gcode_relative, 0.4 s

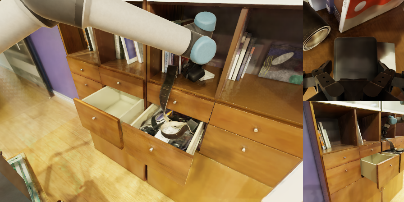R 887 -266 388, 39 23 -89, 89 -34 30, 85. Camera 205 -594 708, 61 55 -57, 68 -73 1

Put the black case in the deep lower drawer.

G91 G1 X0.2 Y-0.3 Z0.5 A0.0 B0.0 C0.0 S44.6
